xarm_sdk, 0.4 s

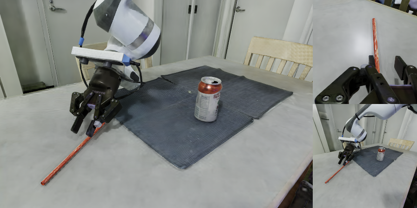R 591 377 31, -45 70 -56, 84 54 -1, 37. Camera 178 510 317, 67 -58 -46, -64 -77 4
arm.set_servo_cartesian([590.9, 377.3, 31.3, -179.1, -55.8, 121.6])
arm.set_gripper_position(361)

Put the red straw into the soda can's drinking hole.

arm.set_servo_cartesian([580.5, 380.2, 18.0, -179.7, -55.2, 122.1])
arm.set_gripper_position(321)
